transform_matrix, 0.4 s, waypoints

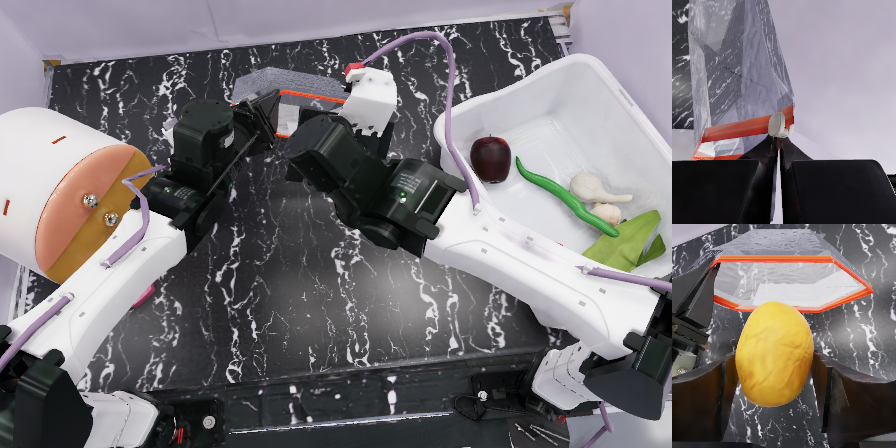R 344 2 241, 83 10 -55, -8 -95 -30, 66. L 445 81 240, 89 -22 -39, 45 29 85, 1. Camera 17 10 825, 35 -2 -94, -9 -100 -1
right matrix: 0.551 -0.081 0.831 0.344 -0.291 -0.951 0.100 0.002 0.782 -0.297 -0.547 0.241; gripper: 0.066
left matrix: 0.074 0.445 0.892 0.445 0.933 0.285 -0.219 0.081 -0.352 0.849 -0.394 0.240; gripper: 0.001

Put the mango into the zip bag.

right matrix: 0.563 -0.054 0.825 0.392 -0.268 -0.956 0.120 0.005 0.782 -0.288 -0.552 0.206; gripper: 0.027
left gripper: 0.000
